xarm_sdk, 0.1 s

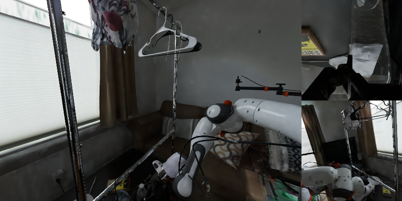R 639 97 132, 53 47 -71, -67 74 0, 55. Camera 271 507 807, 58 -79 -17, -81 -59 -1
arm.set_servo_cartesian([639.0, 97.2, 132.4, 179.7, 45.1, -138.4])
arm.set_gripper_position(552)

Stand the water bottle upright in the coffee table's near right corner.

arm.set_servo_cartesian([638.1, 96.6, 146.8, 180.0, 45.1, -138.1])
arm.set_gripper_position(152)
